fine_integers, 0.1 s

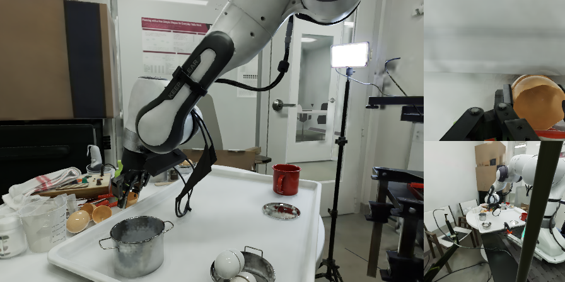R 797 8 29, 30 -2 -95, 2 100 -2, 44. Camera 330 511 309, 39 -90 -17, -92 -40 0
79655,820,2930,217,28369,-305,4428

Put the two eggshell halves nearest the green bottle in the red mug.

79440,963,2646,142,28523,44,405
